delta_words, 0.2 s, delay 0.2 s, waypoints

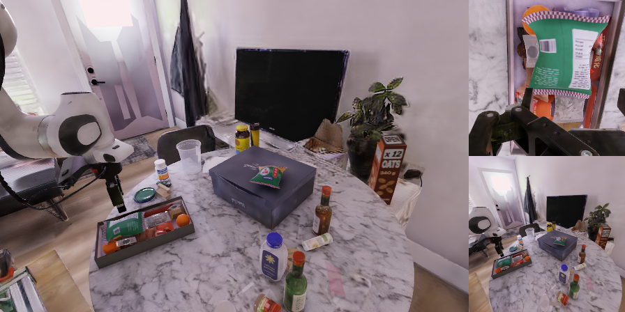R -381 447 561, 2 100 0, -48 1 88, 88. Camera 588, -3 47 88, 100 6 0

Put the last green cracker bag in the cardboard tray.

R right 115 up 77 away 17 ccw 12 tipleft 1
